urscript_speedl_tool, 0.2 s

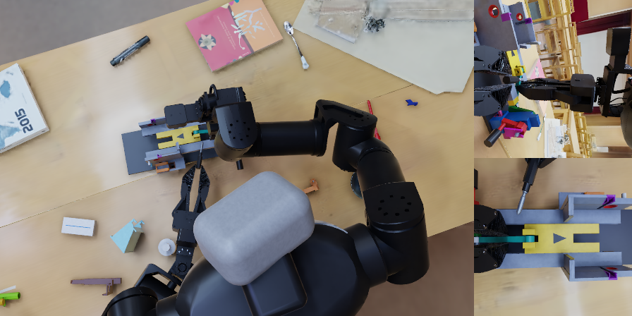R -68 1323 290, -16 99 -3, -20 0 98, 8. L -99 1288 180, 14 13 98, 98 11 -15, 11. Camera 1403, 0 99 16, 100 0 0

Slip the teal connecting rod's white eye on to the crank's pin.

speedl(in_tool([0.000, 0.000, 0.000, 0.00, 0.00, 0.00]), a=5) # right
rq_move(255) # right
speedl(in_tool([-0.070, -0.020, 0.041, 0.79, 0.24, -0.24]), a=5) # left
rq_move(255) # left
